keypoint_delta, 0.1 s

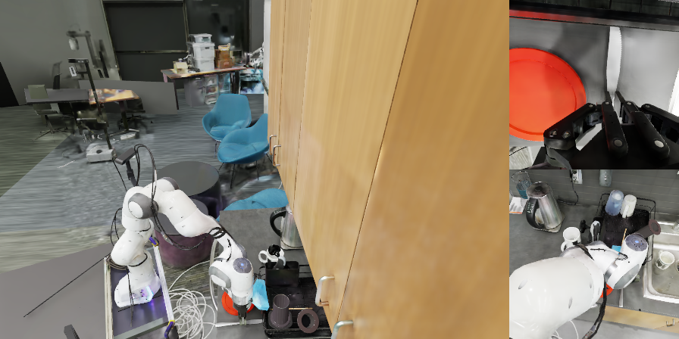R -53 1187 721, -1 100 -1, 10 -1 -99, 12. Camera 1205, 0 51 86, 100 0 0

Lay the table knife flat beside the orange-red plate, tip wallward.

R498500500502500488500500512
